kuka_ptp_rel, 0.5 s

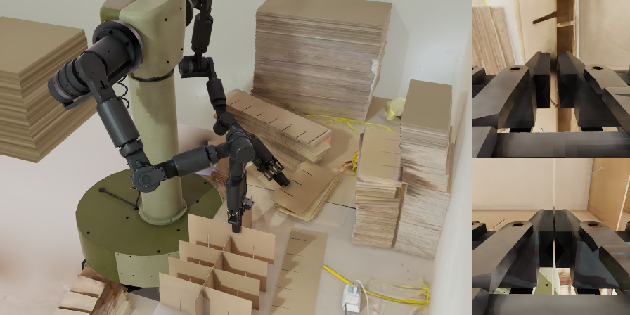R joints -54 75 49 -83 34 101 37, 402 -241 176, 1 0 -100, 1 -100 0, 1. L joints -76 -84 139 -69 86 30 -10, 443 188 61, 79 -23 -57, -55 16 -82, 6. Camera 873 -1534 1388, -28 78 -56, 94 34 0

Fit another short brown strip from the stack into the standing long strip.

R: PTP_REL {A1 -2.34, A2 1.20, A3 -0.68, A4 5.66, A5 -2.39, A6 -6.43, A7 -2.14}
R: GRIP(0.0)
L: PTP_REL {A1 0.13, A2 2.32, A3 3.46, A4 -12.98, A5 -16.82, A6 5.41, A7 17.66}
L: GRIP(0.0)
